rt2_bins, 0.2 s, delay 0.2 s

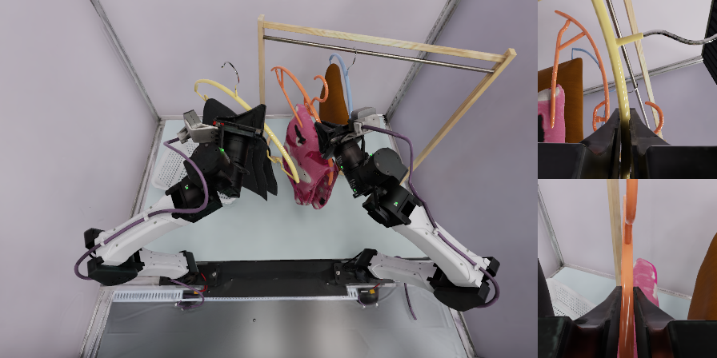R 267 -107 487, 90 39 21, 41 -91 -5, 10. L 251 45 552, 98 -14 17, -20 -21 96, 6. Camera -166 25 958, 51 0 -86, -1 -100 0

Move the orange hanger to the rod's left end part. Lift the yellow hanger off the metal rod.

0 146 133 129 128 122 118 255 128 129 129 127 128 128 255
